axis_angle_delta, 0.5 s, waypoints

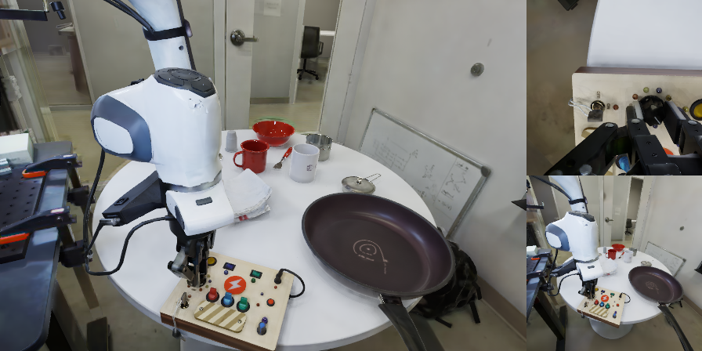R 397 -232 48, 1 1 -100, 67 75 1, 25. Camera 322 -597 474, 40 76 -51, 90 -42 7

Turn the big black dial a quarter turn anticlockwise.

position: 0.1 -0.3 1.4; gripper: 4.2
